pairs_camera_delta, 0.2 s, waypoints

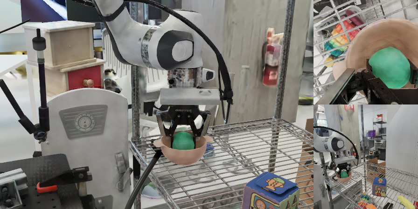R 69 108 957, 0 95 32, -100 0 1, 54. Camera 450, 0 -94 -33

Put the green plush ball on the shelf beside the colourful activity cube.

position x=+0 y=-3 z=-2 rotation rx=+0.1 ry=+0.0 rz=+0.1 grip=-40
